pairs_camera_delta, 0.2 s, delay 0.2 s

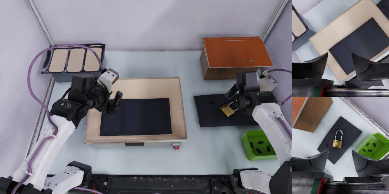R 393 27 895, 45 -5 89, 65 70 -29, 86. L -143 11 855, 43 -22 87, 82 51 -27, 86. Camera 937, -2 -54 -84

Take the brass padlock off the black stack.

R: position x=-3 y=-11 z=+54 rotation rx=-14.0 ry=-3.9 rz=+12.8 | L: position x=+38 y=-2 z=+11 rotation rx=-7.6 ry=+3.5 rz=+21.4
